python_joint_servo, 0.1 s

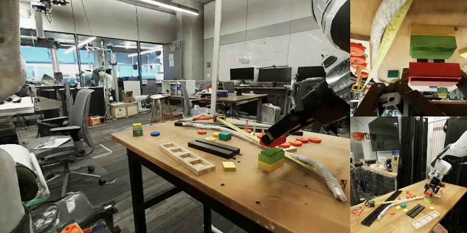R joints -28 22 -3 -111 44 104 -137, 536 -127 75, 8 71 -70, -99 11 -1, 64. Camera 64 -313 227, 64 74 -20, 76 -65 -3
arm.servo_j([-0.483, 0.391, -0.048, -1.934, 0.763, 1.823, -2.390])
arm.gripper.move(0.064)

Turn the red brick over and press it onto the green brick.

arm.servo_j([-0.481, 0.385, -0.049, -1.943, 0.761, 1.827, -2.386])
arm.gripper.move(0.023)
